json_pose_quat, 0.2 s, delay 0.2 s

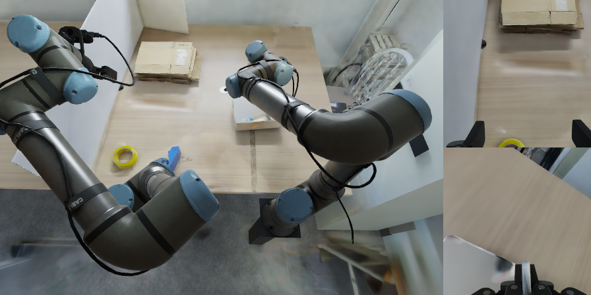R 499 -317 187, 3 -52 -85, -84 -47 26, 7. L 368 367 415, 46 1 -89, 0 -100 -1, 87. Camera -200 -49 1006, 47 0 -88, 2 -100 1
{"right": {"position": [0.499, -0.317, 0.187], "rotation": [0.231, 0.846, -0.457, 0.145], "gripper": 0.007}, "left": {"position": [0.368, 0.367, 0.415], "rotation": [0.005, -0.971, 0.002, -0.239], "gripper": 0.087}}

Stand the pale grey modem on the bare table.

{"right": {"position": [0.499, -0.319, 0.184], "rotation": [0.232, 0.846, -0.457, 0.144], "gripper": 0.044}}
